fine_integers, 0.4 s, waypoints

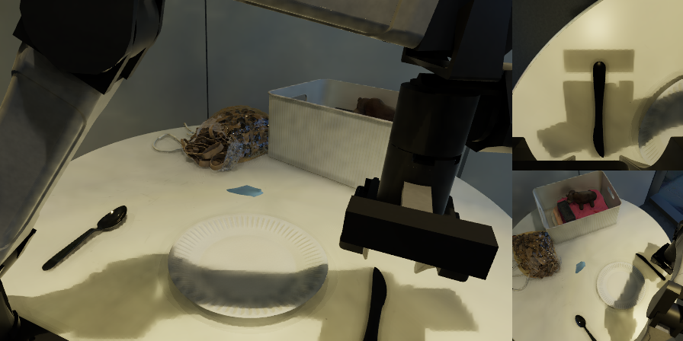R 221 -384 94, -2 -1 -100, 0 100 -1, 50. Camera -132 -358 342, 84 34 -43, 39 -92 4
22111,-38430,9408,8,-31260,84,5034

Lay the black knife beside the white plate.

done
